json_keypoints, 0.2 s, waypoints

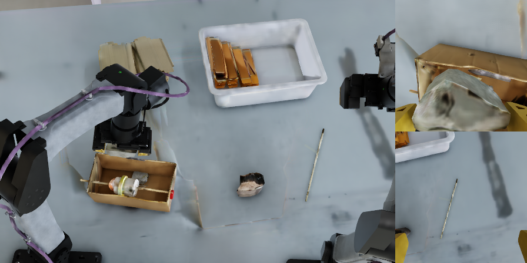R 281 -353 303, 47 1 -88, -1 -100 -1, 93. L 237 173 138, 2 20 -98, 5 -98 -20, 71. Camera -271 -20 1053, 52 2 -85, 4 -100 0
{"right": {"points": [223.7, -354.3, 409.0, 281.0, -296.8, 304.1, 280.3, -409.8, 302.6]}, "left": {"points": [234.6, 148.8, 255.2, 239.8, 128.2, 128.6, 234.9, 217.1, 146.6]}}

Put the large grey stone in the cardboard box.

{"right": {"points": [223.6, -354.3, 409.1, 280.9, -296.8, 304.2, 280.3, -409.8, 302.8]}, "left": {"points": [218.5, 156.5, 253.2, 224.4, 163.3, 130.9, 219.9, 211.8, 143.7]}}
